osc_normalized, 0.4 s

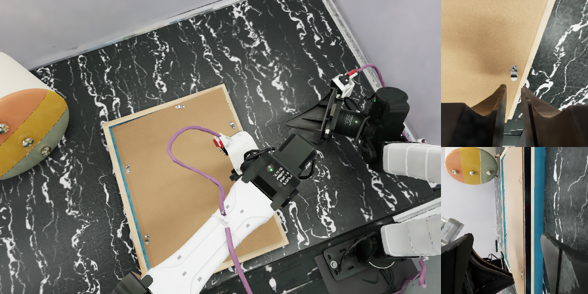R 320 -244 92, 65 72 -22, -3 -26 -96, 76. L 200 -115 73, 23 -2 -97, 21 -97 7, 17. Camera 142 2 757, 27 -10 -96, -35 -94 0

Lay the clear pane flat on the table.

[0.000, 0.000, 0.000, 0.000, 0.000, 0.000, -0.79, -0.008, 0.018, -0.074, 0.002, 0.003, 0.000, 0.60]
